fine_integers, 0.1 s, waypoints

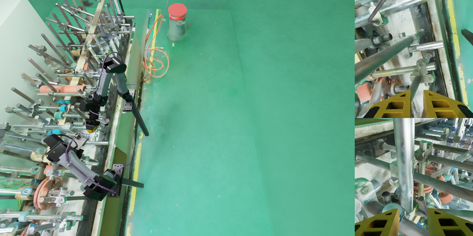R 182 10 987, 18 84 -50, -1 52 86, 23. L 173 189 1099, 26 -15 -95, -92 27 -30, 7. Camera -406 389 2034, 1 -42 -91, -100 -2 0
18213,1005,98703,1160,25884,14657,2255,17322,18889,109913,-17739,24021,-4259,730

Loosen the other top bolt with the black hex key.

19708,1066,101760,4149,25986,15710,2242,17257,18936,109939,-17852,23971,-4288,620
